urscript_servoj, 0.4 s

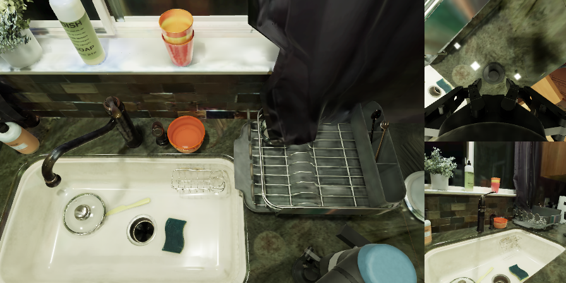R joints -237 -84 115 -121 -90 -17, 372 -330 93, 0 0 -100, -64 -77 0, 60. Camera 358 -74 823, 45 1 -89, 1 -100 -1
servoj([-4.1404, -1.4696, 2.0141, -2.1190, -1.5724, -0.3011])
rq_move(75)

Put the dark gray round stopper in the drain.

servoj([-4.1417, -1.4482, 2.0296, -2.1532, -1.5739, -0.3021])
